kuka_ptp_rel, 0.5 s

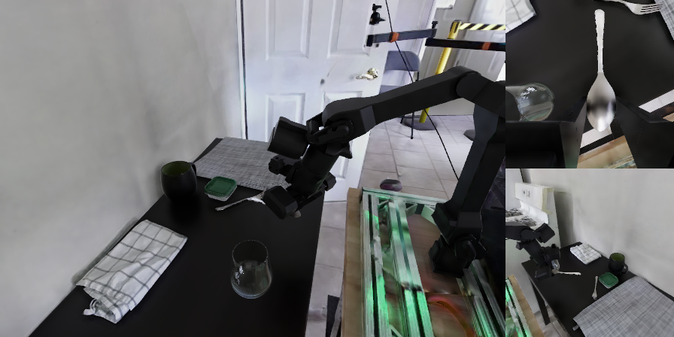R joints 12 93 71 -49 7 38, 356 54 121, 34 -6 -94, -44 -89 -10, 30. Camera 264 533 539, 30 -79 -53, -94 -33 -3

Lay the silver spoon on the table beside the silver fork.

PTP_REL {A1 -14.34, A2 0.38, A3 -22.01, A4 31.84, A5 -6.25, A6 -32.63}
GRIP(0.0)
